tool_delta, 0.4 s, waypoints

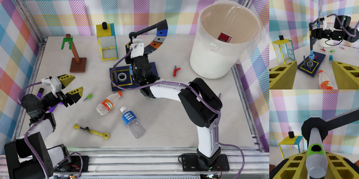R -15 694 642, -17 -6 98, 99 0 17, 22. L -247 708 440, 79 -7 61, 61 -1 -79, 63. Camera 948, -1 87 50, 100 1 0

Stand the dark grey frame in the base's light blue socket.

R489501500499500500478 L500500500501500501501
